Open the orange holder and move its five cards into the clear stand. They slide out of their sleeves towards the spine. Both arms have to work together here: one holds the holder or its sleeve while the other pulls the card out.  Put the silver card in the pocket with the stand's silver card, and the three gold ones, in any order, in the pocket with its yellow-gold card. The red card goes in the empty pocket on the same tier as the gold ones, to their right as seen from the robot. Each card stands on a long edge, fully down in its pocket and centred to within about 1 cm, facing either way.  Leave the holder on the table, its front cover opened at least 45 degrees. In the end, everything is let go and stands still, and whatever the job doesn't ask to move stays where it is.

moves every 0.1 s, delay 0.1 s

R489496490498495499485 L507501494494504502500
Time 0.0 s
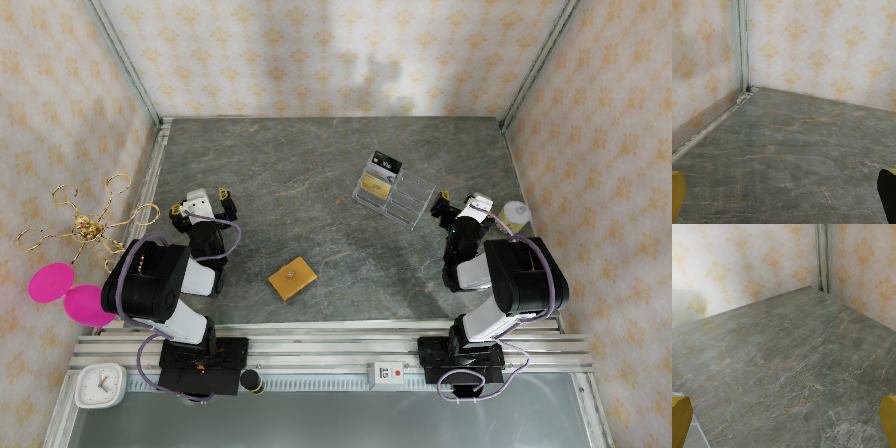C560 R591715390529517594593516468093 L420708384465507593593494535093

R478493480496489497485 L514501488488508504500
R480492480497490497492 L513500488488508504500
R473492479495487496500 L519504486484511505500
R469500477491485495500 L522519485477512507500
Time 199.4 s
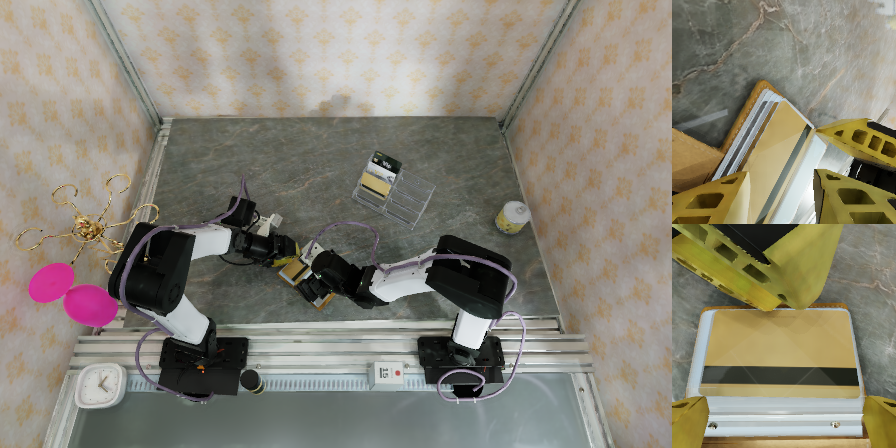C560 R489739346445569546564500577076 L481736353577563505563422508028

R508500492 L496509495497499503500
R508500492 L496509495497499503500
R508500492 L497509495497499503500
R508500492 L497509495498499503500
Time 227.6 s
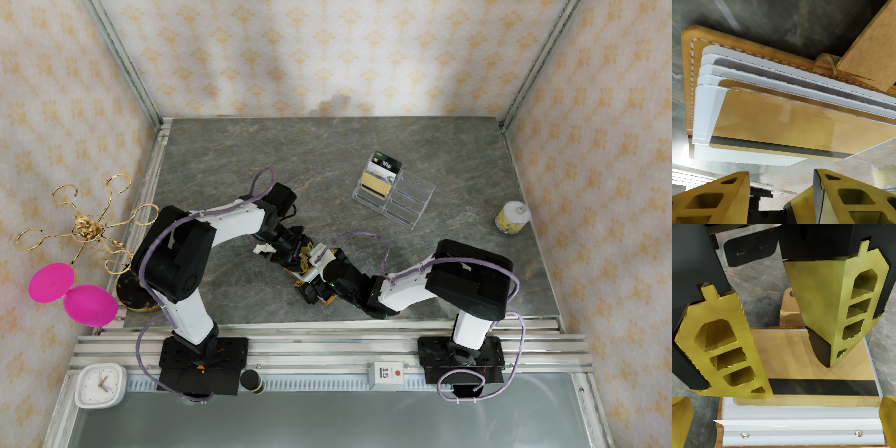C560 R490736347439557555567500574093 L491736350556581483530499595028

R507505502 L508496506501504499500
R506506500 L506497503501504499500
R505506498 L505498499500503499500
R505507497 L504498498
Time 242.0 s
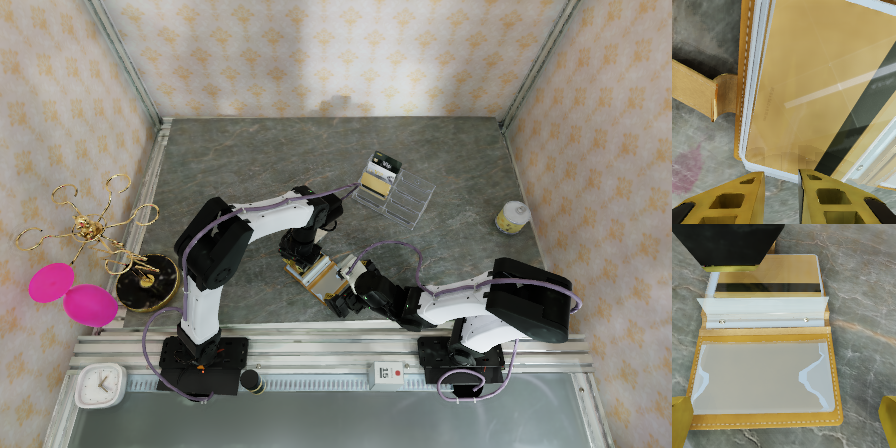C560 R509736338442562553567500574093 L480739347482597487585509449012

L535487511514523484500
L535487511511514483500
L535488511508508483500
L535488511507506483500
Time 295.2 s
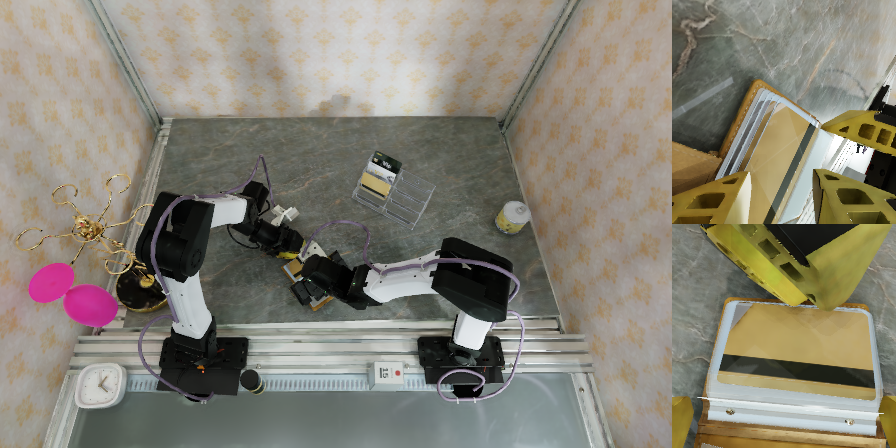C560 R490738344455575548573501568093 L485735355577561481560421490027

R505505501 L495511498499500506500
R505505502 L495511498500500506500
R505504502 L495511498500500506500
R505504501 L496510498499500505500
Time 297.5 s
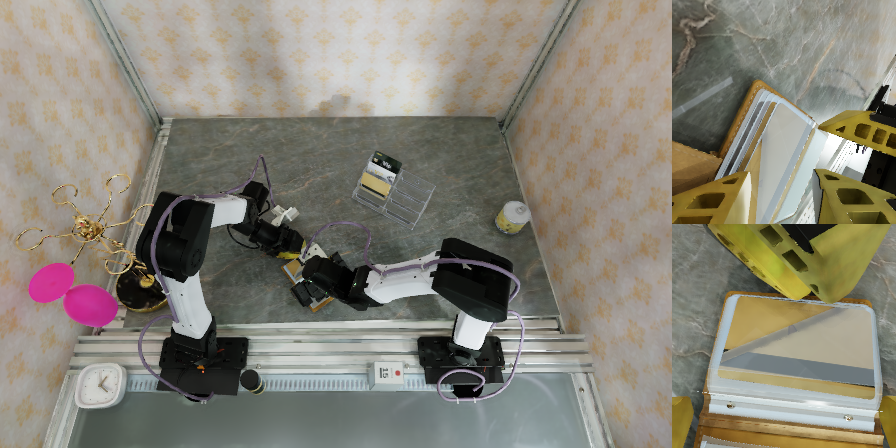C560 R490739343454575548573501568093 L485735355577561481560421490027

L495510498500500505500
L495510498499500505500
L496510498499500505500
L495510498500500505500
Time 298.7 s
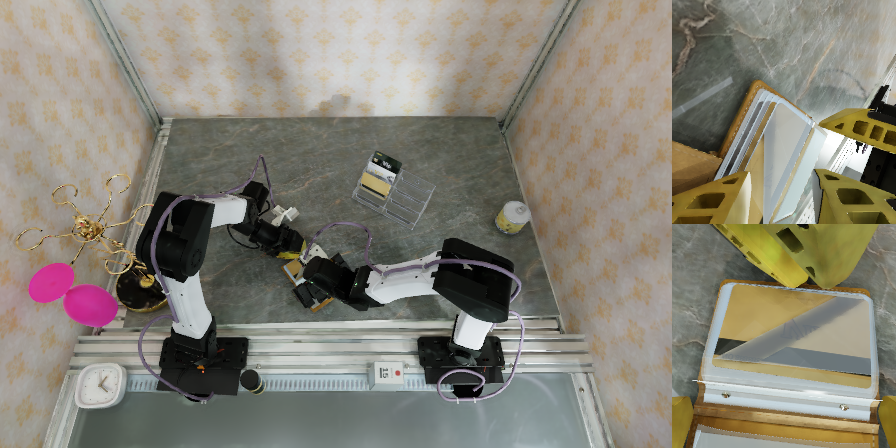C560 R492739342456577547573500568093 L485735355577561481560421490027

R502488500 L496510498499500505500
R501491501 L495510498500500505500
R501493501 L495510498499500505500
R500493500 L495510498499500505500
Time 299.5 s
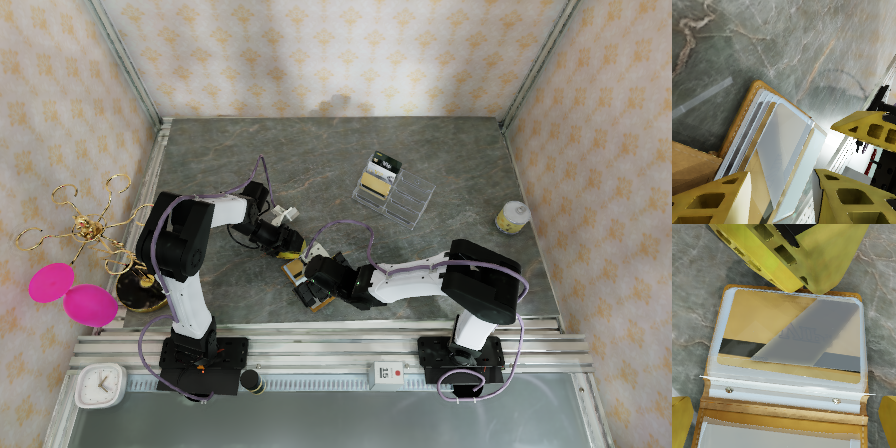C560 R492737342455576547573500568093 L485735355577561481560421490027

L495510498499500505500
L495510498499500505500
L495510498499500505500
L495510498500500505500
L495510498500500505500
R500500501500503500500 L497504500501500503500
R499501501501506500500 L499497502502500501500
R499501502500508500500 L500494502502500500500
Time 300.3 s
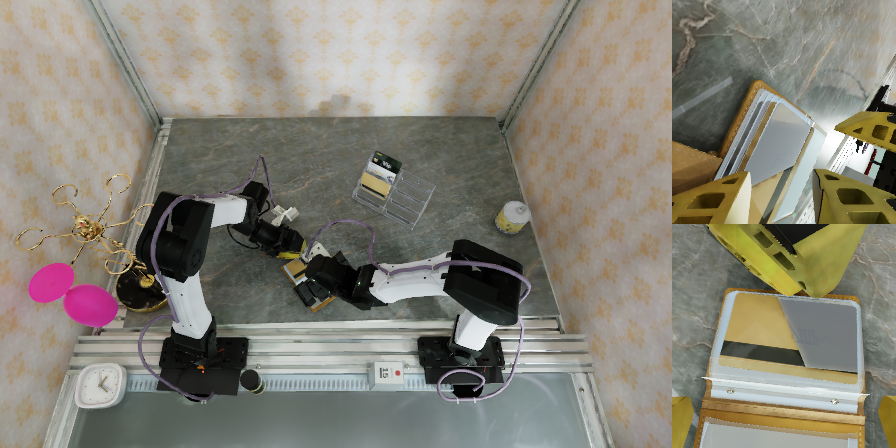C560 R492736343455576548573500568093 L486735355577561481560421490027

R497502501500509500500 L501492502503500499500
R495503500500509500500 L500493499503500500500
R493503501500508500500 L501493496503500501500
R492504502500507500500 L501493492503500501500
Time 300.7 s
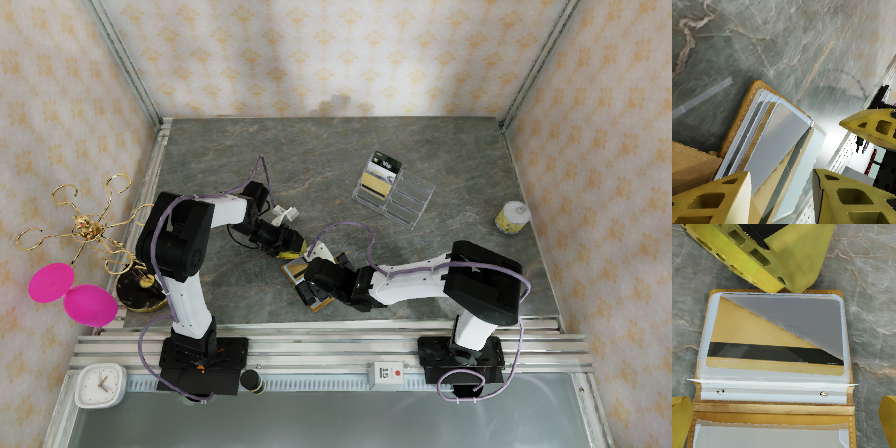C560 R493736343460575552579500562093 L485735355577561481560421489027

R493505502499506500500 L501493489
R493506500499504500500 L500494490
R492506500 L500496491
R492506499 L501498492498500502500
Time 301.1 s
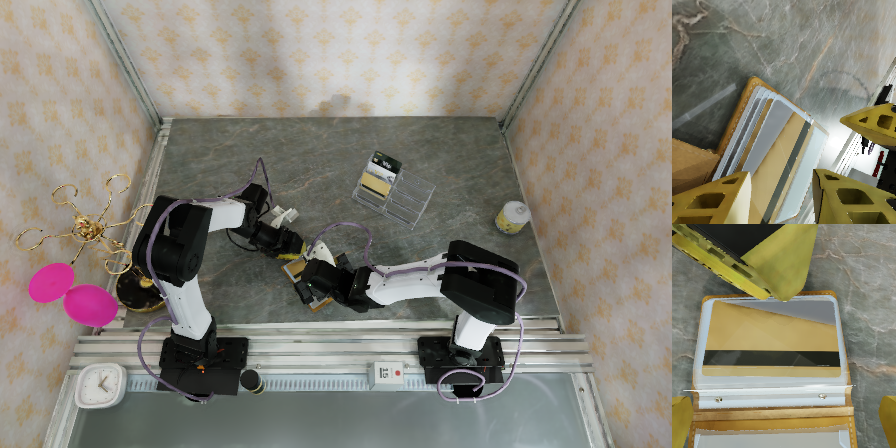C560 R494736343462575554581500558093 L485735354577561483560421486027

R491506500 L501501492497500502500
R491505500 L500503491497500503500
R490505500 L499506491497500504500
R490505500 L497508490497500505500
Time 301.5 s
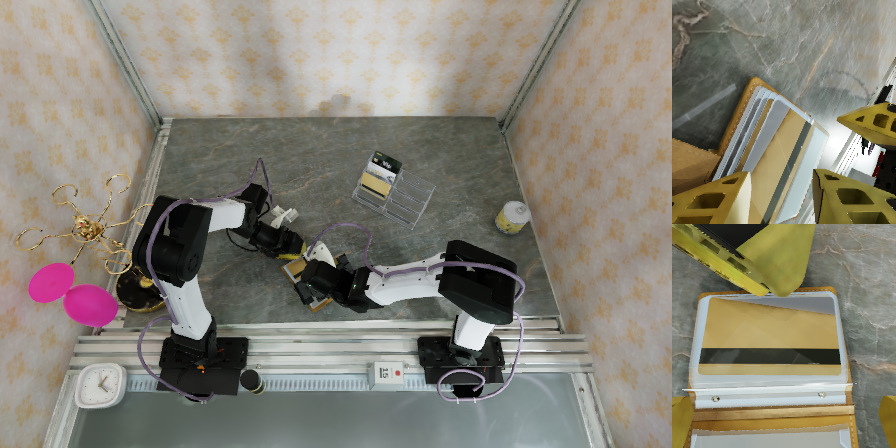C560 R494737343462576554581500558093 L485735354577561483560421486027

R490504500 L495510489496500507500
R490504500 L494512488496500508500
R489503500 L495511488496500507500
R490503500 L495511488496500507500
R489503500 L495511488496500507500
R489502500 L495511488496500507500
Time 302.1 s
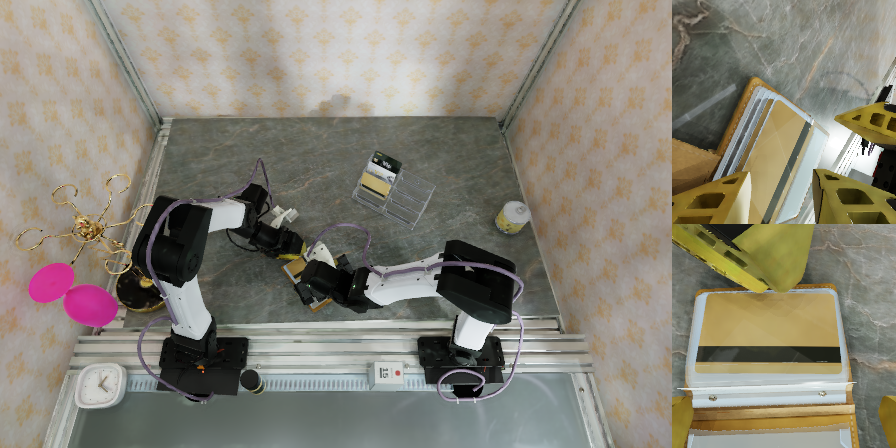C560 R494738343463576553582499558093 L485736354577561484560421486027

R491501500 L495511488496500507500
R494499501 L495511488496500507500
R496498501 L495511488496500507500
R497499501 L495511488496500507500
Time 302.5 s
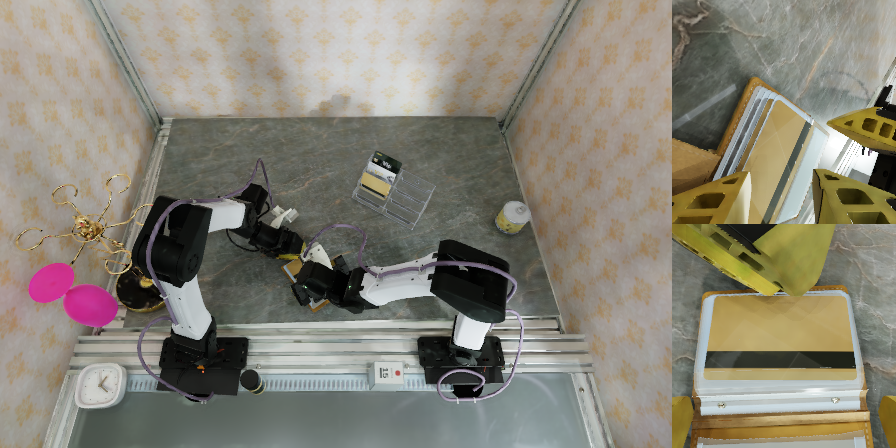C560 R492738343463576553582499558093 L485736354577561484560421486027

L495511488496500507500
L495511488496500507500
L495511488496500507500
L495511488496500507500
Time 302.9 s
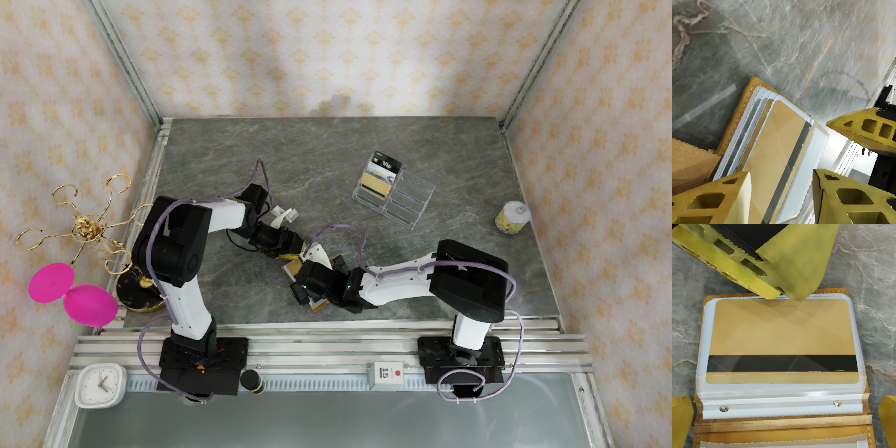C560 R491738343463576554582500557093 L485736354577561484560421486027

L495511488496500507500
L495511488496500507500
R500501500 L495511489496500507500
R500502500501500499500 L495512491496500507500
R499503501 L494512492497500507500
R499503501 L494512493497500507500
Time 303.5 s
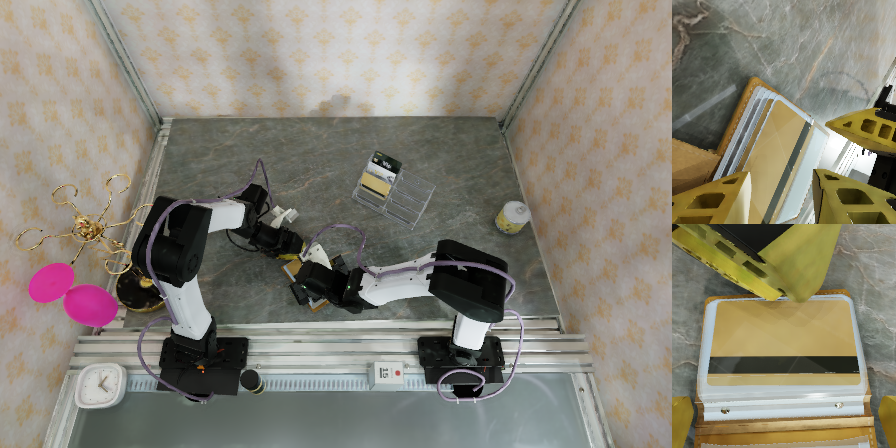C560 R491739343463575554582500557093 L485736354577561484560421486027

R499502502 L494512494497499507500
R499500503 L494513496498499507500
R499500503 L493513497498499507500
R499499504 L493513498499499506500
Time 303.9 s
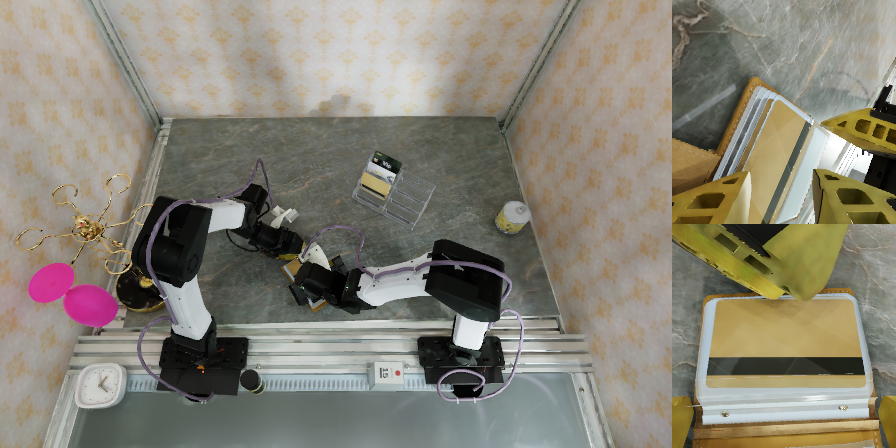C560 R491739344463575554582499557093 L485736354577561484560421486027

R499500504 L493513498499499506500
R499500505 L493513498499499506500
R500501505 L493513498499499506500
R502501504 L493513497499499506500
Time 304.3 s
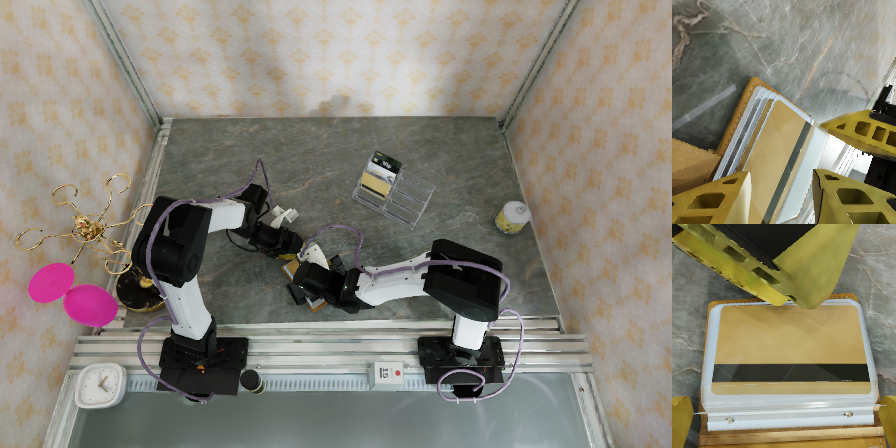C560 R490739344462575554582500557093 L485736354577561484560421486027

R502501504 L493513497498499506500
R502501503 L493513497498499507500
R503501503 L493513497498499507500
R502501502 L493513498499499506500
R501501501 L493513498499499506500
R501501501 L493513498499499506500
L493513498499499506500
L493513497499499506500
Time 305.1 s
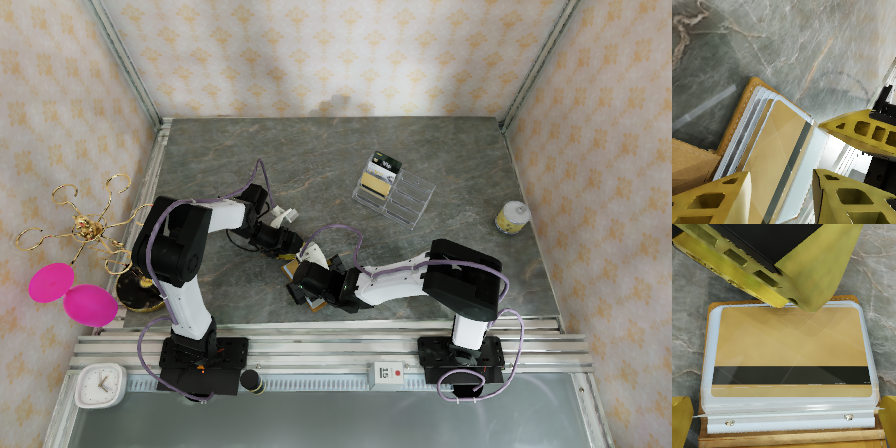C560 R489739344462575554582499557093 L485736354577561484560421486027

L493513497498499506500
L493513497498499507500
L493513497498499507500
R502501500 L493513498499499506500
R504502500 L493513498499499506500
R505502500 L493513498499499506500
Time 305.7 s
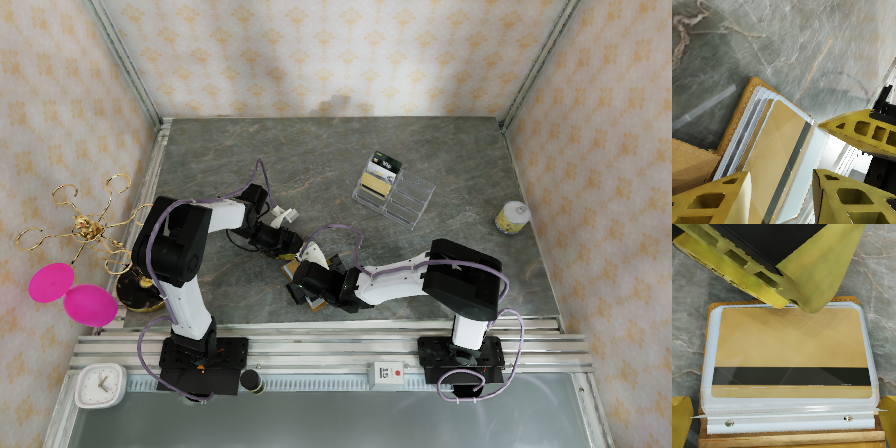C560 R489739344462575554582499558093 L485736354577561484560421486027

R506502500 L493513498499499506500
R506502500 L493513497499499506500
R506502500 L493513497498499506500
R506502500 L493513497498499507500
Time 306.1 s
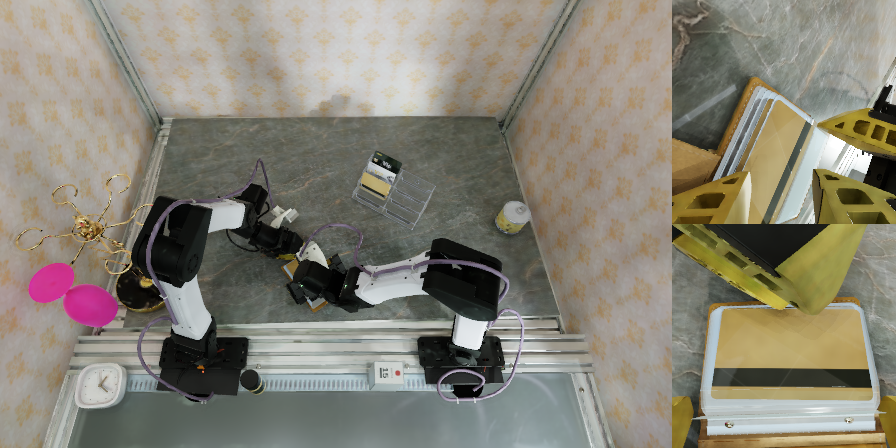C560 R489739344462575554581500558093 L485736354577561484560421486027

R506502501 L493513497498499507500
R505502501 L493513498499499506500
R504502502 L493513498499499506500
R505502502 L493513498499499506500
R505502502 L493513497499499506500
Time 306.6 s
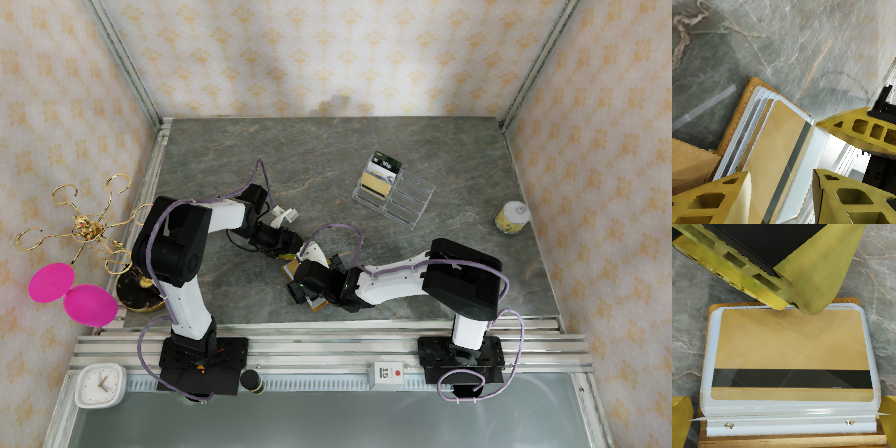C560 R489739344461575554581500558093 L485736354577561484560421486027

R504502502 L493513497499499506500
R504502502 L493513497498499507500
R504501501 L493513497498499507500
R504501501 L493513497498499507500
R504501501 L493513498499499506500
R504502501 L493513498499499506500
R504501501 L493513498499499506500
R504501501 L493513498499499506500
R504501501 L493513497499499507500
R504501501 L493513497498499507500
R504501501 L493513497498499507500
R504501499 L493513498499499506500
R505501497 L493513498499499506500
R505501496 L493513498499499506500
R506501496 L493513497499499507500
R507501495 L493513497499499507500
R507500495 L493513497499499507500
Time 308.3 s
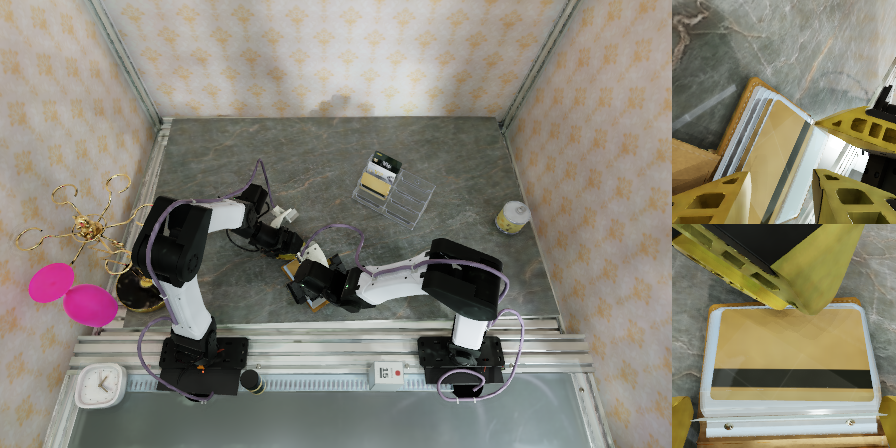C560 R489740345461575554581501558093 L485736354577561484559421486027

R507500496 L493513498499499507500
R506500496 L493513498499499507500
R506500496 L493513498499499507500
R506500496 L493513498499499507500
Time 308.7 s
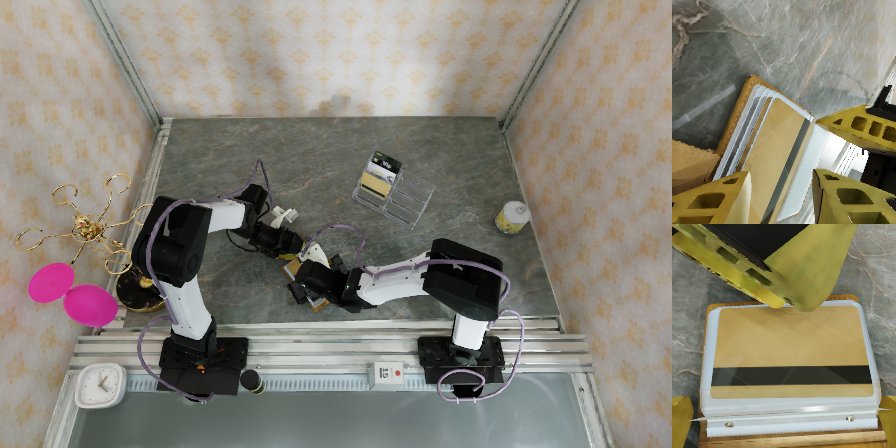C560 R490740344461574554581501558093 L486735354578561484559421486027

R504500497 L493513498499499507500
R501499497 L493513498499499507500
R500499497 L493513498499499507500
R500499498 L493513498499499507500
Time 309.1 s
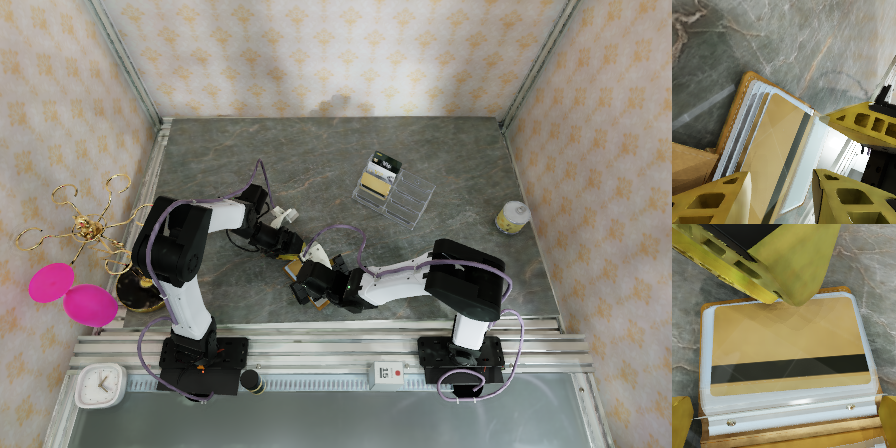C560 R491740344462575554582499558093 L486735354578561484559421486026

R499499499 L493513499499499507500
L493513499499499507500
R498500499 L493513499499499507500
L493513499499499507500
L493513499499499507500
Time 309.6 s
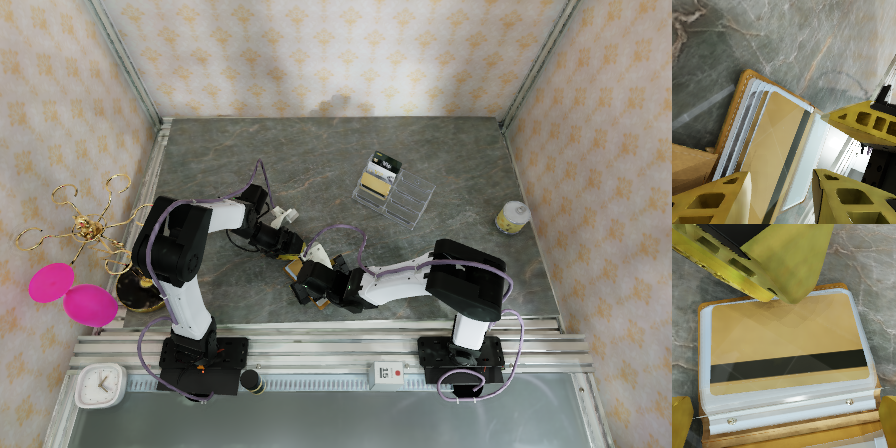C560 R492740344463575554582499557093 L486735354578561484559421486026

L493513499499499507500
L493513499499499507500
L493513499499499507500
L493513499499499507500
R497499500 L493513499499499507500
R496499499 L493513499499499507500
R496499498 L493513499499499507500
R496499498 L493513499499499507500
R496499497 L493513499499499507500
R496499496 L493513499499499507500
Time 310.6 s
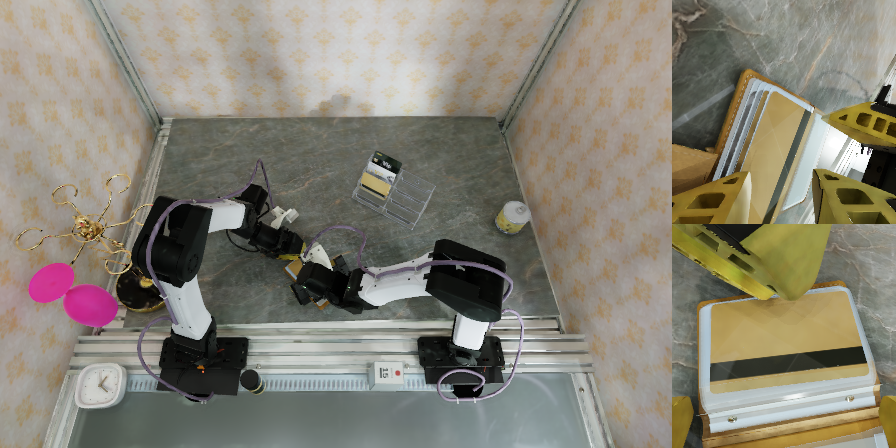C560 R492740344463575555582498557093 L486735354578561484559421486026

R497499496 L493513499499499507500
R496498495 L493513499499499507500
R497498497499495502500 L493513499499499507500
R498498498498491502500 L493513499499499507500
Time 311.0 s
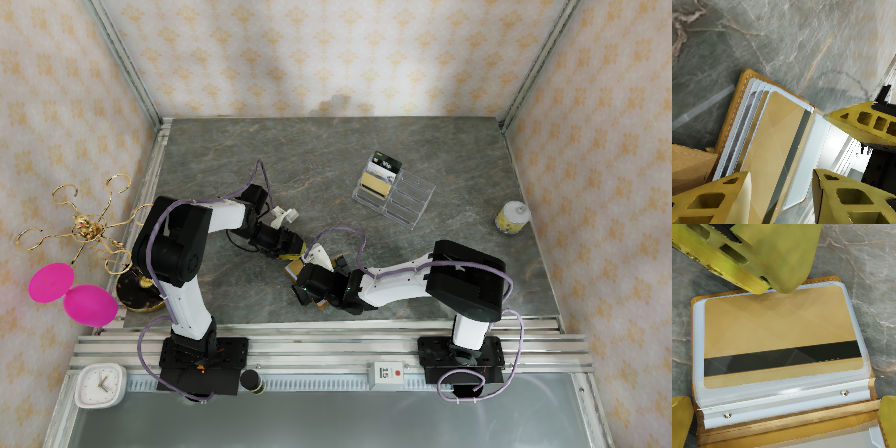C560 R493740344465575556583497556093 L486735354578561484559421486026

R498499500498488502500 L493513499499499507500
R495498500498485503500 L493513499499499507500
R490496501498487505500 L493513499499499507500
R489495499499489506500 L493513499499499507500
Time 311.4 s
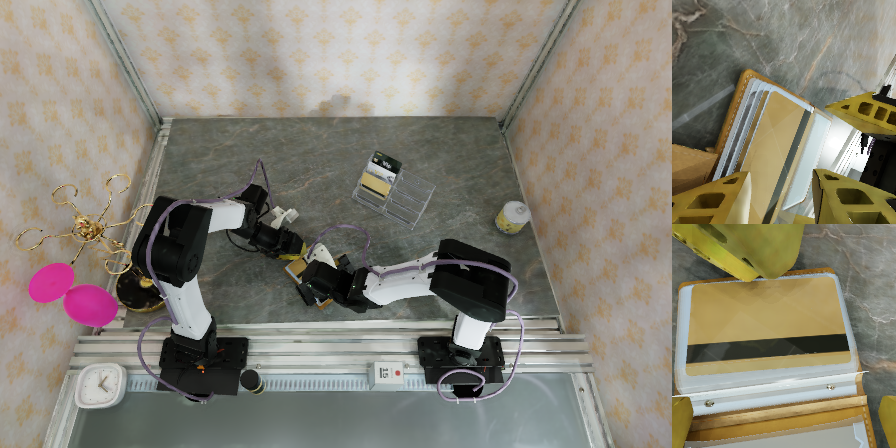C560 R496741345464577553580495560093 L486735354578561484559421486026

R488496498499491506500 L493513499499499507500
R488495498499493506500 L493513499499499507500
R488495498499494505500 L493513499499499507500
R488496497499494505500 L493513499499499507500
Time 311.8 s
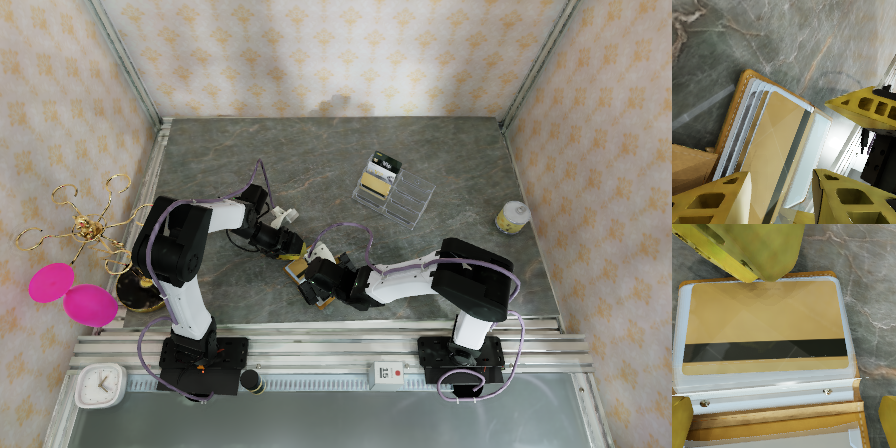C560 R496741345463577552578495563093 L486735354578561484559421486026

R488496497499494505500 L493513499499499507500
R488495497499494506500 L493513499499499507500
R489496497499495506500 L493513499499499507500
R490495498499496505500 L493513499499499507500
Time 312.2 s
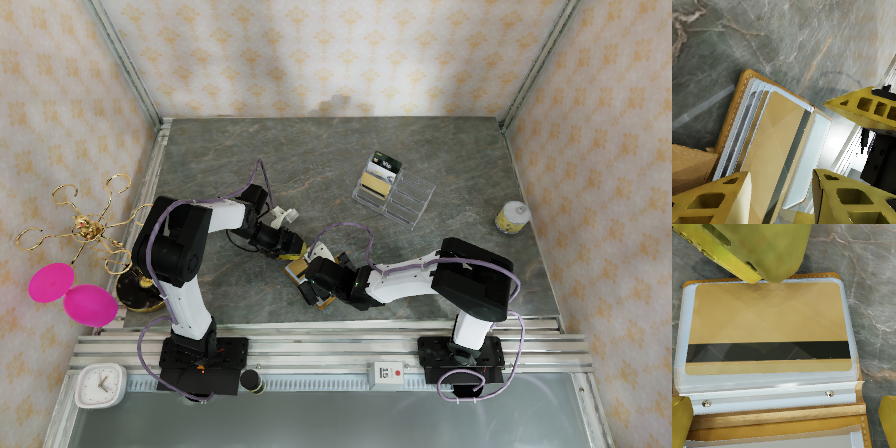C560 R495741345460577551576497565093 L486735354578561484559421486026

R491495498499497504500 L493513499499499507500
R494495500500499503500 L493513499499499507500
R496495502 L493513499499499507500
R498496502 L493513499499499507500
